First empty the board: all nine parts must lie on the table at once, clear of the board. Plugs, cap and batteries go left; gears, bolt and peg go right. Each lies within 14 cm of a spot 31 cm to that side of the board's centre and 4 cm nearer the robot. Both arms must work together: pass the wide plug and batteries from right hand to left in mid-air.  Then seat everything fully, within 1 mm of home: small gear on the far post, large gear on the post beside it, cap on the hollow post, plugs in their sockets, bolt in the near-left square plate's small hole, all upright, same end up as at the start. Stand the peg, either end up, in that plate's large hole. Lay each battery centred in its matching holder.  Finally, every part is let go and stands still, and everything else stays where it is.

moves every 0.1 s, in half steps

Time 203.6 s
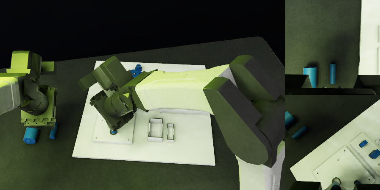C549 R475670367458581541570500571013 L431669365500589546600500500026

R504504501503494496490 L500514518500500500505
R504506501503494496490 L499524526
R504508501501496496490 L500528533
R502508500 L500516529
R502510500 L500514529508500502500
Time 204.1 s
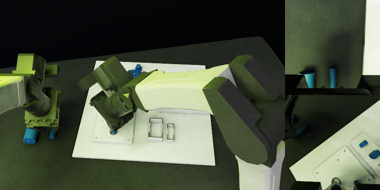C549 R475671367458581541569499572013 L431675367500590543600500501030

R502510500 L500512529510498502500
R502508500 L499510526510498500500
R502508502 L500514520508500500500
R502510502 L501514516506500499500
R502510502 L500514512
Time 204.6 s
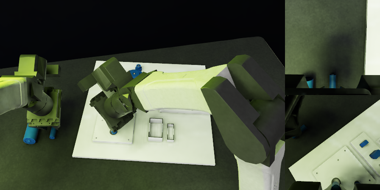C549 R475671367459581541569499572013 L431677370500589545600500501030

R502512500502496500490 L498516508
R502512500504496501490 L499514504
R502512502507496504490 L500512502
R502510500509498506490 L500510500
R505510497509498508490 L500510498
